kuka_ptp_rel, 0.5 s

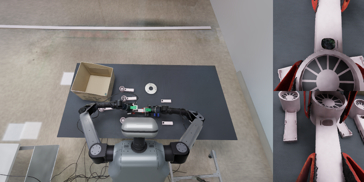R joints 8 132 -57 -26 -26 -21, 346 -58 94, 11 82 -56, 99 -2 17, 32. L joints -18 146 -61 22 53 7, 351 32 90, -1 -57 -82, -100 2 0, 58. Camera 73 28 1246, 39 -2 -92, -1 -100 2

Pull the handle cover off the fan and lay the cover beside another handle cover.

R: PTP_REL {A1 3.44, A2 -2.48, A3 3.65, A4 2.43, A5 -1.23, A6 1.34}
R: GRIP(0.0)
L: GRIP(16.9)
